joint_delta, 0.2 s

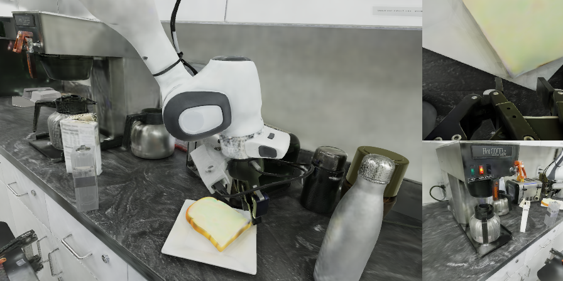R joints -2 19 -24 -130 17 163 -8, 535 -284 49, 23 -15 -96, 55 83 0, 45. Camera 111 -470 382, 74 57 -35, 64 -77 10

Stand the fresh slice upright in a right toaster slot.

R481519523497519523472499
